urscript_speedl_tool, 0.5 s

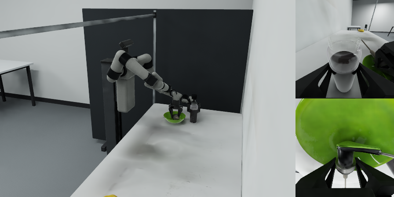R 219 848 1894, -5 95 -32, 99 9 14, 52. L 366 806 1906, -14 10 -98, -99 0 14, 58. Base. Camera 898, 0 34 94, 100 0 0

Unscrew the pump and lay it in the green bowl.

speedl(in_tool([0.003, 0.001, 0.006, 0.00, 0.00, 0.00]), a=5) # right
rq_move(0) # right
speedl(in_tool([0.004, -0.002, -0.001, 0.00, -0.02, -0.02]), a=5) # left
rq_move(206) # left
set_base([0.000, 0.000, 0.000])
